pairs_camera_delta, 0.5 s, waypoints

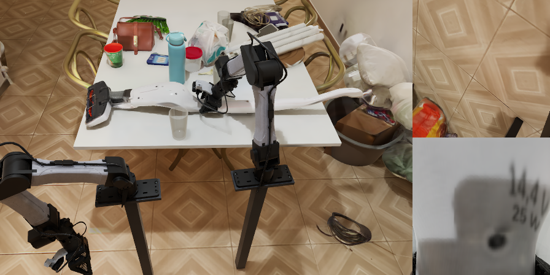R -16 -133 1361, -61 47 64, 1 -80 60, 61. L -419 454 1148, 40 86 32, -38 -17 91, 94. Camera 907, 3 -70 -72

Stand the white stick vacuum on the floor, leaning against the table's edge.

R: position x=-18 y=-29 z=-19 rotation rx=+2.3 ry=-4.9 rz=+2.8 grip=-41
